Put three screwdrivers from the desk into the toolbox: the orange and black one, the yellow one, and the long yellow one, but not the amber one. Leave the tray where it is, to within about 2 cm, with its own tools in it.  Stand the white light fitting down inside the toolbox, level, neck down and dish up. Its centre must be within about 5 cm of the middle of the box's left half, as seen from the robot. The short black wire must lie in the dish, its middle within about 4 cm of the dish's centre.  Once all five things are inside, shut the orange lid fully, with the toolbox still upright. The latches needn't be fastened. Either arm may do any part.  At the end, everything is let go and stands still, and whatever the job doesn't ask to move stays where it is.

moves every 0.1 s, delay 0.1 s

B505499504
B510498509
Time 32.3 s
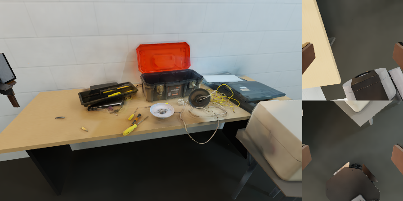C532 R633550304500596529574520436074e698529272 L384565342499600500501500400075e344561326 E500532

B514497513
B518496515
B519495517
B519494517
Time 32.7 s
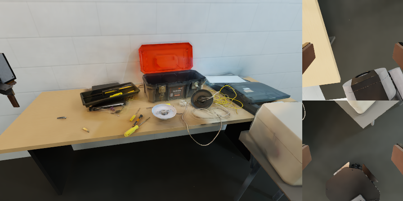C532 R633550306500596529575520437074e698529273 L383565342499600500502500400075e344561326 E500532

B519494517
B519494517
B520494518
B520494518
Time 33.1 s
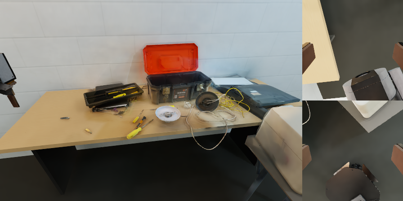C532 R634556305500596529575520437074e699535273 L384572341499600500502500400075e345568326 E500532

B520494518
B520494518
B519494518
B519494518
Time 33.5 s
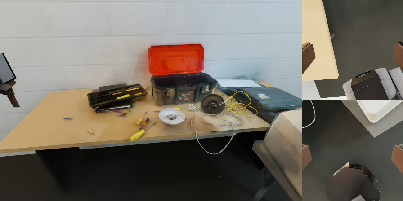C533 R631557303500596529574520436074e696536269 L381573341499600500501500400075e342569326 E500532

B519494518
B519494517
B520494517
B520494517
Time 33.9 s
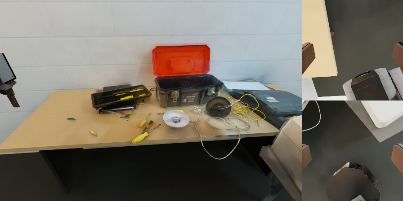C533 R630553304500596529574520436074e695532271 L380568342499600500501500400075e341564326 E500532

B520494518
B519494518
B519494518
B519494518
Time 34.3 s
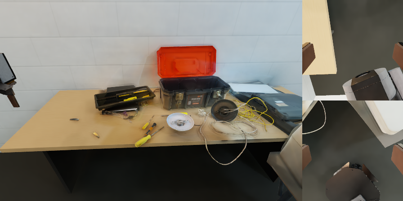C533 R634553306500596529575520437074e700532273 L385568342499600500502500400075e346564326 E500532

B519494518
B519494518
B519494518
B519494518
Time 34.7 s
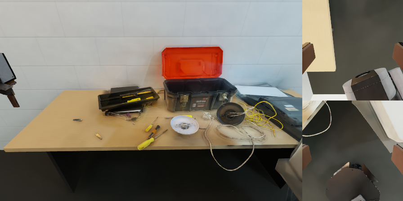C532 R633556307500596529575520437074e698535274 L383572343499600500502500400075e344568327 E500532

B519494518
B519494518
B520494517
B520494517
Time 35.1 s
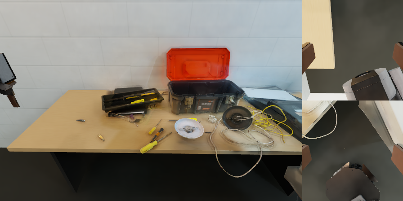C532 R635556308500596529575520437074e700535275 L385571343499600500502500400075e346567327 E500532

B520494517
B519494518
B519494518
B519494518
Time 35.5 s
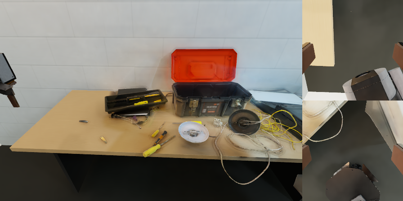C532 R634553311499596529575520437074e699532279 L384569344499600500503500400075e345565328 E500532

B519494518
B519494518
B519494518
B519494518
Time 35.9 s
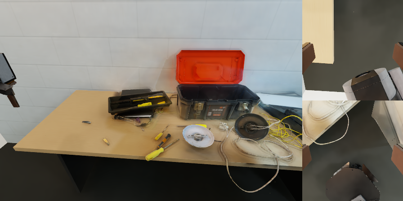C532 R634554306500596529574520436074e699533273 L384570344499600500501500400075e345566328 E500532

B519495518
B519495518
B519495517
B520495517
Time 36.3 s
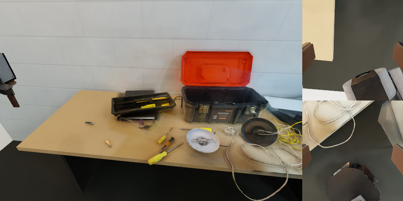C532 R633556306499596529575520437074e698535274 L383572341499600500502500400075e344567325 E500532

B520496517
B520496518
B520496518
B520497518
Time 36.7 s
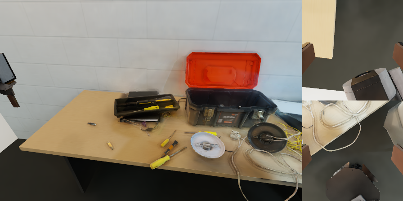C532 R633555308499596529575520437074e699534275 L383571343499600500502500400075e345567327 E500532

B520497518
B520497518
B520497518
B520497518
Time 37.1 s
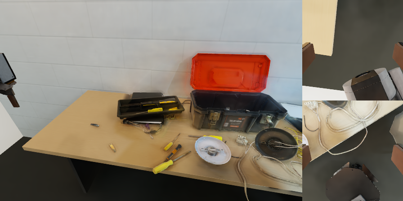C532 R633555306500596529574520436074e697534272 L383570343499600500501500400075e344566327 E500532

B520497518
B520497518
B520497518
B520497517
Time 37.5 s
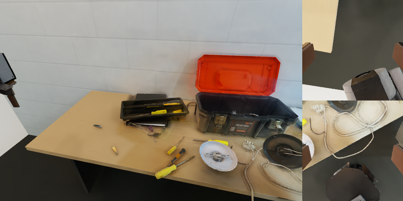C533 R631553307499596529575520437074e697532274 L381569341499600500502500400075e343564325 E500532

B520497517
B520498518
B520498518
B521498518
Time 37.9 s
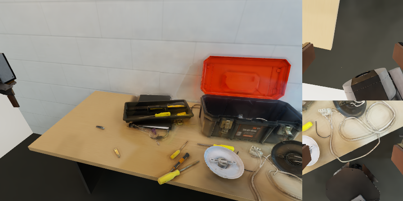C532 R634558307499596529576520438074e699537275 L383573339499600500503500400075e345569323 E500532

B521497518
B521497518
B520497518
B520497518
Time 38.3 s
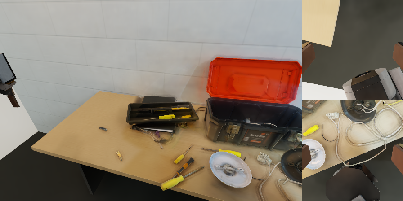C532 R635557308499596529575520437074e700536276 L385573343499600500502500400075e346568326 E500532

B520497518
B520497517
B516498513
B511499508
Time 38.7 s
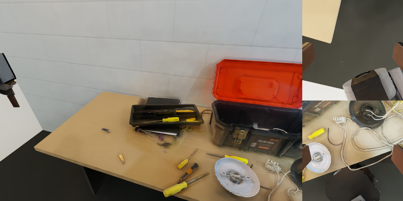C532 R633557304500596529574520435074e697536269 L384572344499600500500500400075e345568329 E500532

B506500505
hold
hold
hold
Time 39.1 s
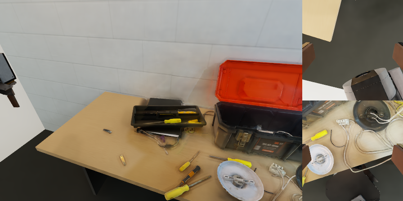C532 R633555302500596529574520436074e698534269 L384570341499600500501500400075e345566325 E497534

hold
E350551
E350551
E392521
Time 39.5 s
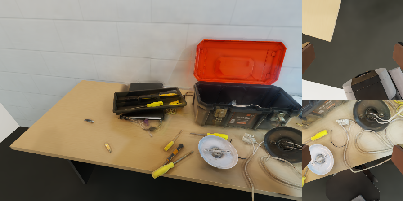C538 R624554322496596529583520447074e693533298 L371569324499600499515500401075e335565303 E484539

E462501
E495500
hold
hold
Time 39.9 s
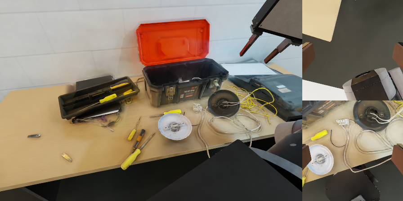C542 R585553358486596526596520480074e657532361 L348569270499600499549500413075e321565238 E470542

R496500499e498498501
R484501497498498500500e490493505
R469503492495497500500e480487509
R456505487493497500500e470481513
R445508482491496499500e461476514
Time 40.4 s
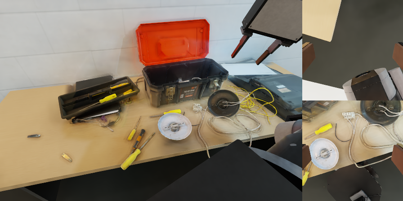C542 R569555354484597517597519482074e646525364 L348569270499600499549500413075e321565238 E470542

R437512475490496498500e452472514
R432517469489498497500e444469511
R430523464488501496500e438467507
R431529460489503494500e432466502
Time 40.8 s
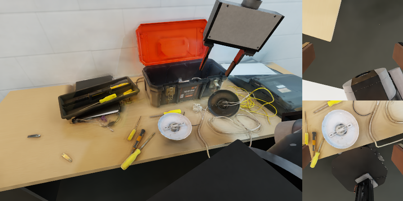C542 R539563340487599499597512480074e622512368 L348569270499600499549500413075e321565237 E470542

R433535459490505493500e427467496
R437542460492508493500e425469489
R442547463495511492500e425472482
R448550469498512492500e425475476
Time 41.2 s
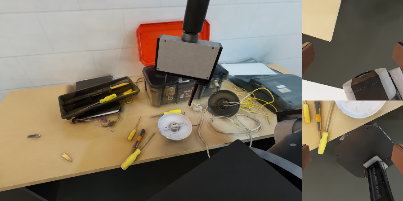C542 R511582324496599489594500466074e592500363 L348569270499600499549500413075e321565237 E470542

R453553475500512493500e429479471
R459553482502513495500e434484468
R465550489504513496500e441488466
R471545495505511497500e448492466
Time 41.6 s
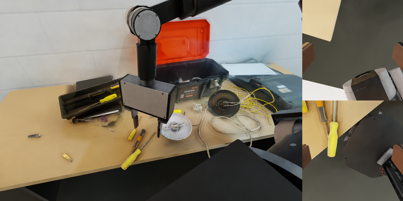C542 R495601317500600492586496450074e568494353 L348569270499600499549500413075e321565237 E470542

R476539499506509499500e457495469
R481531502506507500500e466497473
R487522503504505500500e475499479
R493512502503503500500e486500488
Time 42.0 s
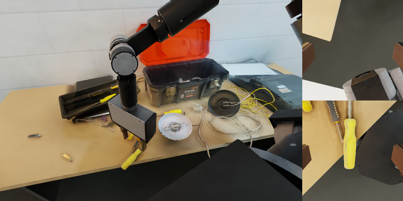C542 R486614317500600499580500440074e553492342 L348569270499600499549500413075e321565237 E470542

R498504501e494500496
R499501500
hold
hold
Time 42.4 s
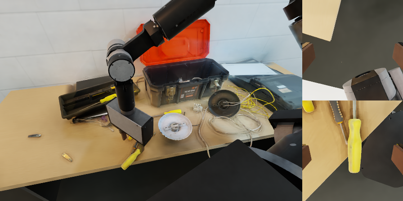C542 R486615318500600500579500439074e550493340 L348569270499600499549500413075e321565237 E470542

hold
R498504496499500500469
R496509493499500499469
R495511492500501499488
R495510491
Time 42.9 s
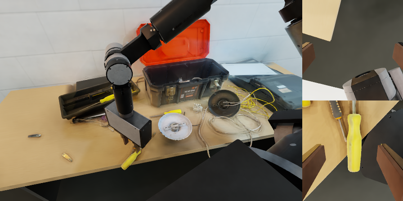C542 R484619315500600500579500439046e547495340 L348569270499600499549500413075e321565237 E470542

R496510492e490510504
R496511492e490511506
R496508493
R498509496
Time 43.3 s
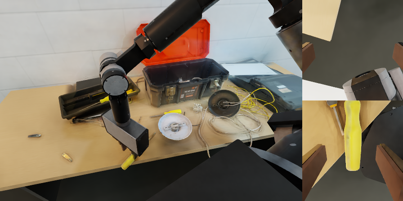C542 R482622312500600500579500439045e543497340 L348569270499600499549500413075e321565237 E470542

R498512497
R498513496
R498513496
R499514497
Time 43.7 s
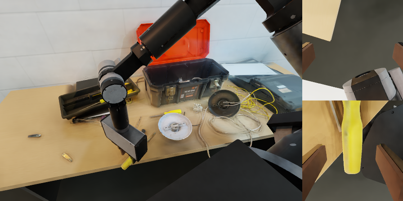C542 R481627311500600500579500439045e540500340 L348569270499600499549500413075e321565237 E470542

R499514497e492511504
R499509498e495509505
R500506498
R500506499
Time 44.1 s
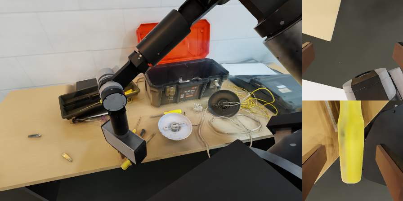C542 R481632310500600500579500439045e537503341 L348569270499600499549500413075e321565237 E470542

R500505500
R500504500
R500503500500500500460
R500501500500500500460
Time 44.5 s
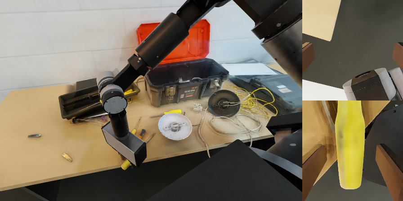C542 R481633310500600500579500439021e536504341 L348569270499600499549500413075e321565237 E470542

R500500500500500500477
R500500500500500500482
R500500500500500500481
R500500500500500500482
R499481499500499500490
R498463499
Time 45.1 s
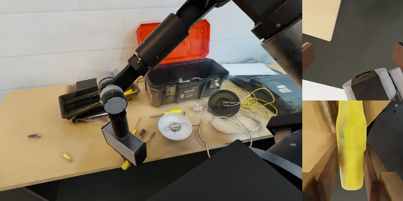C542 R481628310501600500579499439019e540502342 L348569270499600499549500413075e321565237 E470542

R505461513500492501490
R514466526499485501490
R518467531499484501490e542496530
R518468531500485502490
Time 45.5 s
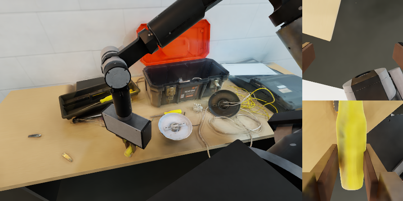C542 R487613320500600499590500457019e554498349 L348569270499600499549500413075e321565237 E470542

R517468531499485502490
R518468532499485501490
R518468532500485501490
R518468531500484502490
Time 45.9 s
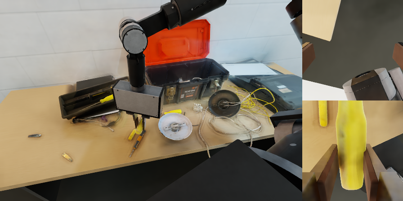C542 R494602332499600499597500477019e569497356 L348569270499600499549500413075e321565237 E470542

R518468531499485502490
R518468532499485501490
R509481518500492501490
R501495504
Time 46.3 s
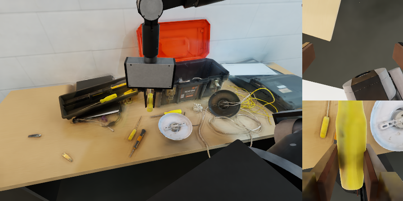C542 R501590343498600498600502496019e582497361 L348569270499600499549500413075e321565237 E470542

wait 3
R500500501e500500500
R500499504500498500490e501501501
R500498508500495500490e503502503
R501498511500494501490e505503504
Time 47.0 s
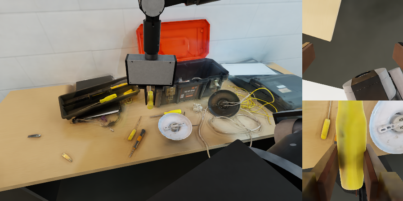C542 R501590345498600498600502500019e584498361 L348569270499600499549500413075e321565237 E470542

R501498515500493501490e507504505
R502497519500491501490e508505506
R503497521500489501490e510506507
R504496524501488501490e511507508
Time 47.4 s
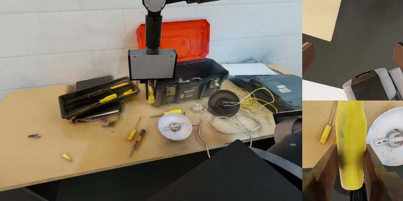C542 R502588352496600498599504514019e587500364 L348569270499600499549500413075e321565237 E470542

R505496527501487502490e512508508
R507497529500487502490e514508508
R509498531500486501490e513509508
R511498532501485501490e513510509
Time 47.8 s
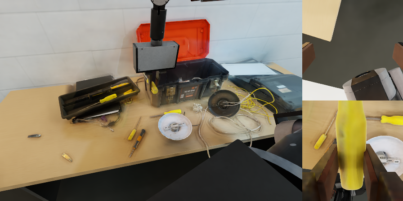C542 R505587365495600498593506535019e592503367 L348569270499600499549500413075e321565237 E470542

R513499533501485501490e515511509
R515499534500484501490e515511508
R517500534500484500490e515511508
R519501534500484500490e515511507
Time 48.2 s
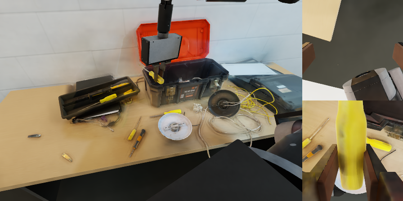C542 R513586381495600497580506560019e600508370 L348569270499600499549500413075e321565237 E470542

R520502534500484501490e516511507
R522503533500484501490e516511506
R524504531500484500490e515511506
R524504530500485500490e514512506
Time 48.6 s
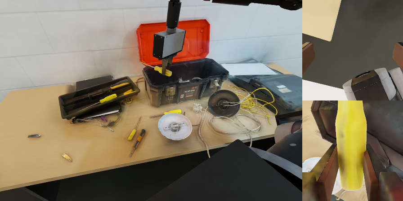C542 R522587395495600496562506578019e606513373 L348569270499600499549500413075e321565237 E470542

R525505528499486500490e514511505
R525505526499487500490e514510504
R525506524499488500490e513510504
R524506521499488500490e512510503
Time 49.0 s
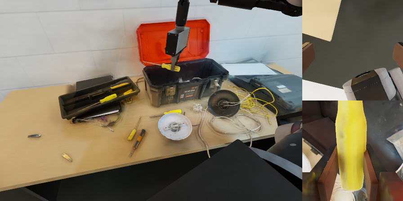C542 R532589404496600494547507588019e611516374 L348569270499600499549500413075e321565237 E470542

R523505519499489500490e511509503
R522505516499490500490e510508502
R519505514499491500490e509506501
R516505511499493500490e507505501
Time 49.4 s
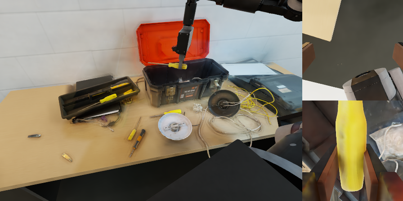C542 R542591412497600492531509595019e616520375 L348569270499600499549500413075e321565237 E470542

R513504509500495500490e506505501
R510503506500496500490e504504501
R506501503e502502501
R502500501e500501500
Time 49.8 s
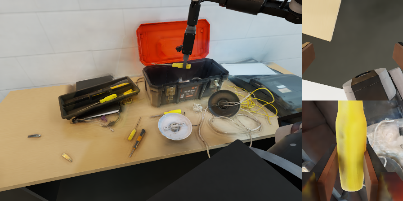C542 R545592414497600492527509596019e618521376 L348569270499600499549500413075e321565237 E470542

hold
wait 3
R500507500
R500513500
R500514500
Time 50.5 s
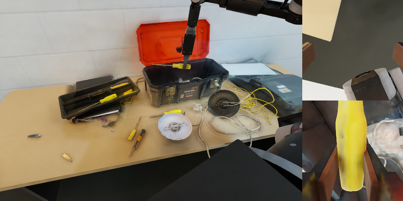C542 R545596414497600492526509596019e618522376 L348569270499600499549500413075e321565237 E470542

R500514500
R500514500
R501514500
R501509500
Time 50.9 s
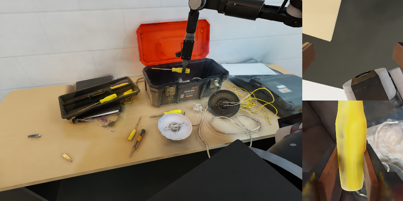C542 R545601414497600492526509596019e619524377 L348569270499600499549500413075e321565237 E470542

R500509500
R500512500
R500514500
R500514500
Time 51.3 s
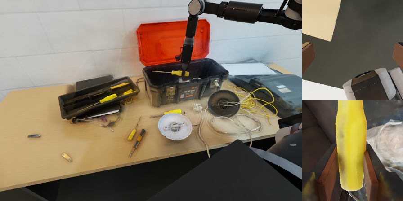C542 R545606414497600492527509596019e619527378 L348569270499600499549500413075e321565237 E470542

R500515500
R501515500
R501509500
R500509500
